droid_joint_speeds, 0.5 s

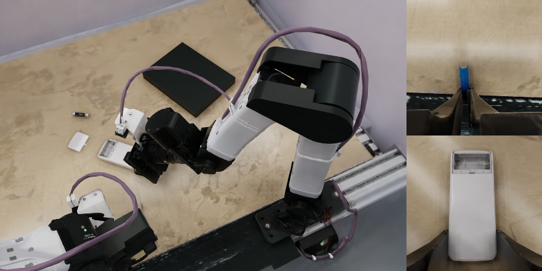R joints 50 96 28 36 2 -2, 263 -31 21, 58 60 -55, 72 -69 1, 54. L joints -80 84 41 -43 -20 -84, 58 92 18, 34 4 -94, 7 -100 -1, 9. Camera -133 -23 731, 48 -20 -86, -41 -91 -1

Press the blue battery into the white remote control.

[0.00, 0.00, 0.00, 0.00, 0.00, 0.00, 0.87, -0.01, -0.02, 0.02, -0.04, 0.00, -0.01, 1.00]
